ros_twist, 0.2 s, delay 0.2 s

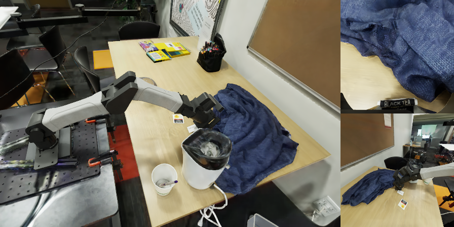R 657 -74 28, 73 6 -68, 7 -100 -1, 55. Camera 252 -480 662, 31 62 -72, 92 -38 7

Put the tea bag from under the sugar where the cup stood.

twist: {linear: {x: -0.001, y: -0.003, z: -0.009}, angular: {x: 0.02, y: 0.02, z: 0.01}}
gripper: {position: 0.053}
